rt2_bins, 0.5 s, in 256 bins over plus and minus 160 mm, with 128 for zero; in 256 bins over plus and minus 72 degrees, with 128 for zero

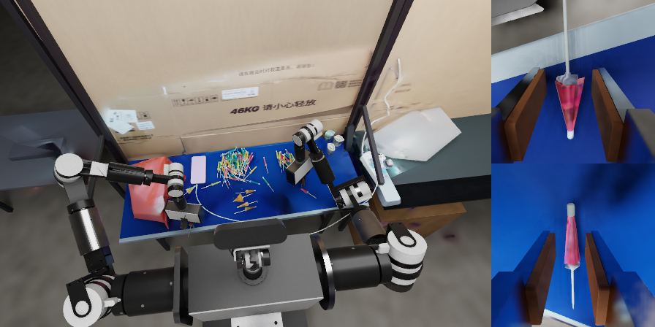R 436 -279 42, -17 -14 -98, 64 -77 0, 17. L 310 237 24, -5 1 -100, 26 97 0, 26. Camera -160 13 1218, 53 -3 -85, -11 -99 -3

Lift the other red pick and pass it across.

0 129 128 153 128 128 128 196 128 128 121 128 128 128 203
